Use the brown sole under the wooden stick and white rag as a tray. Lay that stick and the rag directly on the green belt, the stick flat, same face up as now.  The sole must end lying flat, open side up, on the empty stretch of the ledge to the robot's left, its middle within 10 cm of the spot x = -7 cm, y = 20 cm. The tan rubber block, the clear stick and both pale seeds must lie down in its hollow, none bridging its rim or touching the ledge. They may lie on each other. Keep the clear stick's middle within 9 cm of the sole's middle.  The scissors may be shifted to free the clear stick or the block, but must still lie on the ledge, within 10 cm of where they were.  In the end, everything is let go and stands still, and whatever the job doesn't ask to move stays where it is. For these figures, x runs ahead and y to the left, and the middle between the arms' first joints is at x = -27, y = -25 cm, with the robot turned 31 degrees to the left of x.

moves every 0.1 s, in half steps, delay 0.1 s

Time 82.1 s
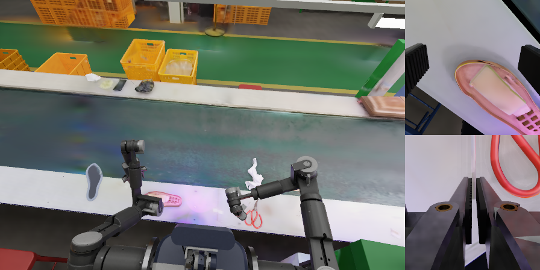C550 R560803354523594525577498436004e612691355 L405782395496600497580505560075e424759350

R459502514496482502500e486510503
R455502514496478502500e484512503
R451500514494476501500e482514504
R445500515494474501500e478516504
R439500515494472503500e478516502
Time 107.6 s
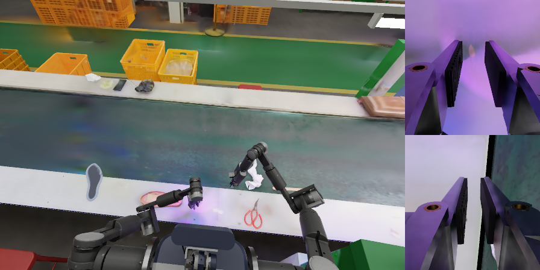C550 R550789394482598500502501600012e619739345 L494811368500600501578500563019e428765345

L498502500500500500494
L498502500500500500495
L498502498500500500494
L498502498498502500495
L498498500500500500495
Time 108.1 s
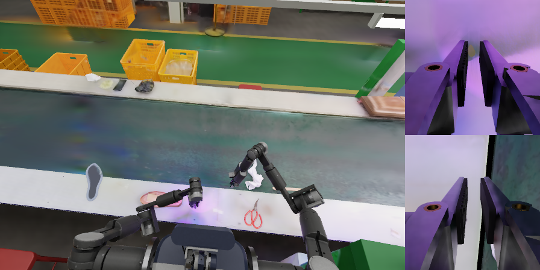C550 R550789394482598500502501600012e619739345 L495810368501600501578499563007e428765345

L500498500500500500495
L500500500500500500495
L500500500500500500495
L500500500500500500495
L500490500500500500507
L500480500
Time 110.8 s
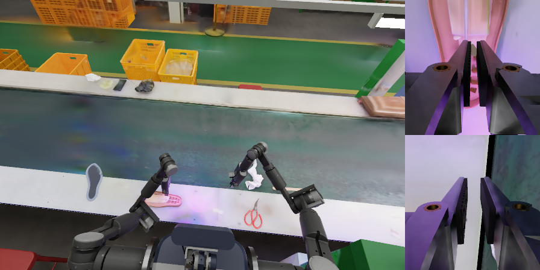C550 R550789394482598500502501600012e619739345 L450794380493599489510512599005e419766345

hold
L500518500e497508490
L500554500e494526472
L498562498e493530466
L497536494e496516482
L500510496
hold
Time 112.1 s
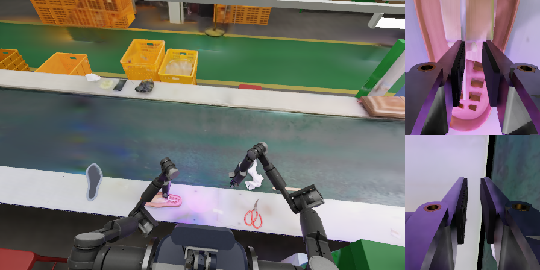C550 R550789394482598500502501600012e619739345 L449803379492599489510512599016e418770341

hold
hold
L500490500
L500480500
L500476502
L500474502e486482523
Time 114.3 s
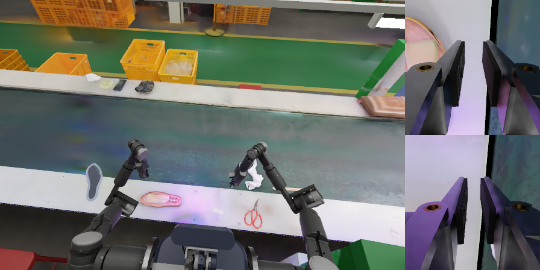C550 R550789394482598500502501600012e619739345 L417784403499600500511500599016e388756354

hold
hold
hold
hold
hold
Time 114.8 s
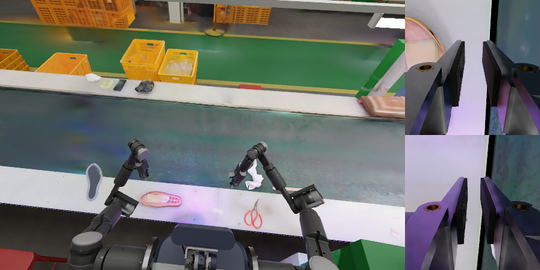C550 R550789394482598500502501600012e619739345 L417784403499600500511500599016e388756354

hold
hold
hold
hold
hold
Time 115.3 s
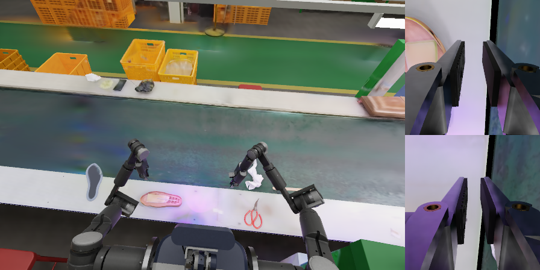C550 R550789394482598500502501600012e619739345 L417784403499600500511500599016e388756354

done
